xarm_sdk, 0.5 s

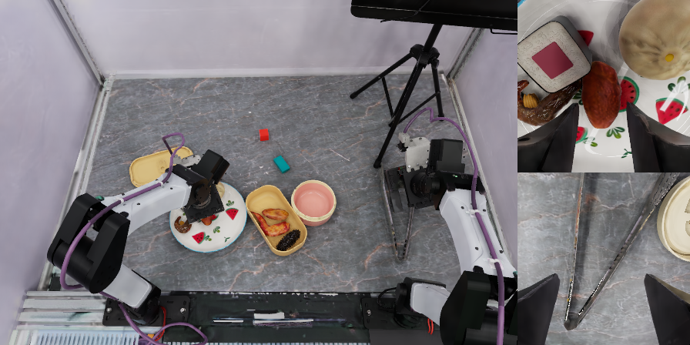R 254 -330 99, 50 5 -87, 22 -97 7, 84. L 242 182 29, 32 14 -94, 39 -92 0, 44. Camera -169 7 969, 49 3 -87, 1 -100 -3
right.set_servo_cartesian([253.8, -330.3, 98.7, 175.6, -29.6, 14.9])
right.set_gripper_position(850)
left.set_servo_cartesian([241.5, 182.1, 28.7, -179.9, -20.4, 22.7])
left.set_gripper_position(443)

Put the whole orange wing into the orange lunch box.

right.set_servo_cartesian([254.0, -330.3, 98.8, 175.5, -29.7, 14.9])
left.set_servo_cartesian([241.7, 182.1, 28.6, -179.9, -20.4, 22.4])
left.set_gripper_position(0)
